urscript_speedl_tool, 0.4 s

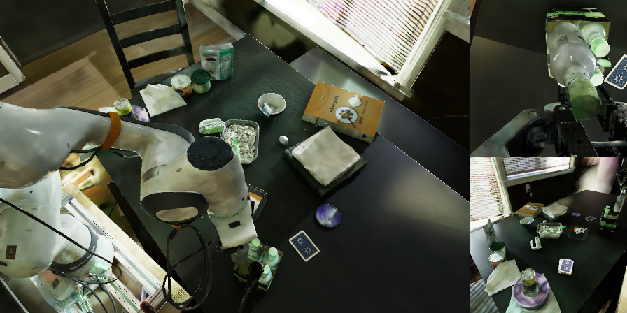R 13 760 244, 16 98 -9, 46 0 89, 26. Camera 1086, 0 85 53, 100 0 0

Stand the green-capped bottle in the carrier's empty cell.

speedl(in_tool([-0.016, 0.001, 0.072, 0.00, -0.02, 0.03]), a=5)
rq_move(229)
